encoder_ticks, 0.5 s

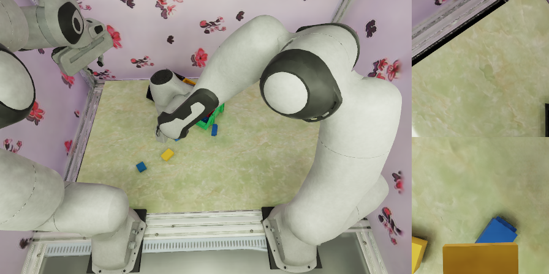R joints 27 25 22 -124 -18 147 40, 364 123 113, 1 0 -100, 92 -38 1, 31. L joints -5 -5 14 -129 2 124 -3, 499 390 313, -1 0 -100, 83 -55 -1, 37. Camera -115 1 851, 51 -1 -86, -2 -100 0
2356,2337,2299,636,1847,3718,2498,31,1994,1991,2207,581,2065,3455,2014,37

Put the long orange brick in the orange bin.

2313,2401,2272,771,1870,3648,2446,12,1994,1991,2207,581,2065,3455,2014,38
